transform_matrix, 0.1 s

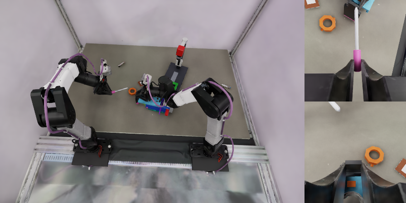R 289 88 90, 21 95 -24, 97 -22 -1, 26. L 257 230 153, 11 -79 -60, -94 -28 20, 13. Camera -192 -1 869, 49 1 -87, 4 -100 2
right matrix: 0.064 0.975 0.214 0.289 0.232 -0.223 0.947 0.088 0.971 -0.011 -0.240 0.090; gripper: 0.026
left matrix: 0.327 -0.939 0.106 0.257 -0.542 -0.278 -0.793 0.230 0.774 0.202 -0.600 0.153; gripper: 0.013

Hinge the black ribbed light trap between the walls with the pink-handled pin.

right matrix: 0.064 0.974 0.217 0.287 0.230 -0.226 0.947 0.079 0.971 -0.011 -0.239 0.090; gripper: 0.012
left matrix: 0.325 -0.940 0.107 0.257 -0.542 -0.278 -0.793 0.230 0.775 0.200 -0.600 0.153; gripper: 0.000
